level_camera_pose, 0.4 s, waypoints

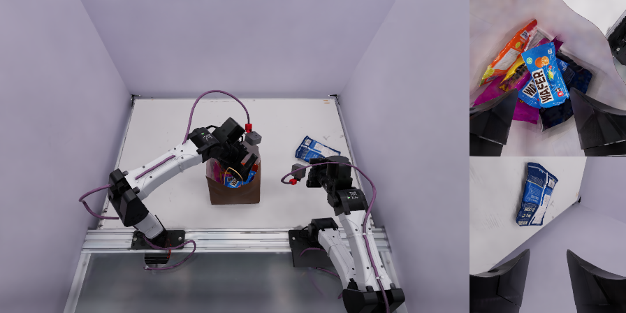R 344 770 393, 0 65 76, 0 -76 65, 55. L 18 756 369, 51 85 15, 60 -22 -77, 79. Camera 969, 0 87 49, 100 -1 0
R586692348500565576500424565055 L504689342551585515560478423079

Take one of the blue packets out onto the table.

R586692348500565576500424565056 L508695343551580531575476439079
